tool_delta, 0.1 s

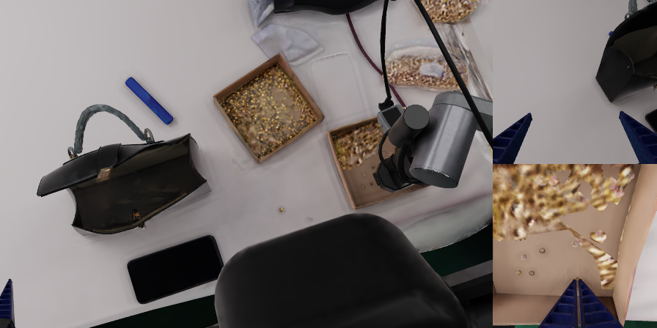R 280 1082 150, -1 100 0, 92 1 38, 5. L -401 898 -29, 8 59 81, 100 -2 -9, 103. Camera 1096, 0 99 16, 100 0 0

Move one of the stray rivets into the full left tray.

R500503496499500500495
